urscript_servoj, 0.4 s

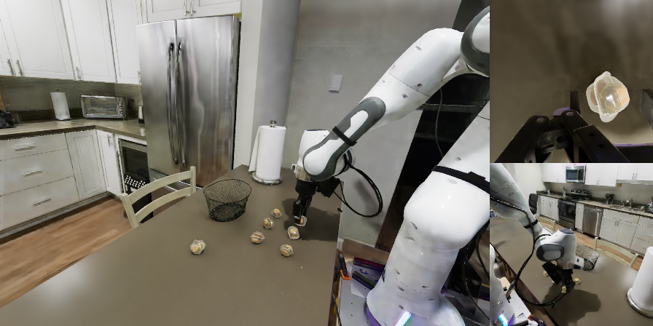R joints -20 -14 -8 -164 -3 150 -15, 311 -163 28, -1 1 -100, 16 99 1, 56. Camera 224 558 483, 40 -85 -33, -89 -45 7
servoj([-0.3551, -0.2514, -0.1477, -2.8647, -0.0591, 2.6097, -0.2683])
rq_move(92)

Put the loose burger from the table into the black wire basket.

servoj([-0.2694, -0.3572, -0.0606, -2.7962, -0.0233, 2.4394, -0.1316])
rq_move(94)
